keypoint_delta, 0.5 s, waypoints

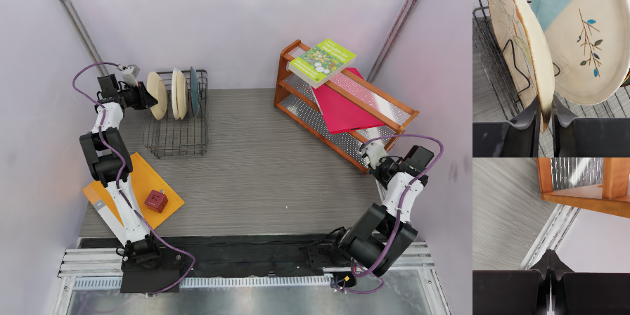R 481 854 437, 3 79 62, 74 -43 52, 0. L -346 825 771, 50 44 75, 86 -36 -36, 9. Camera 980, -2 85 52, 100 2 0

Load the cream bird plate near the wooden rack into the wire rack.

R500500500500500500500500500 L503497495491508501507502493
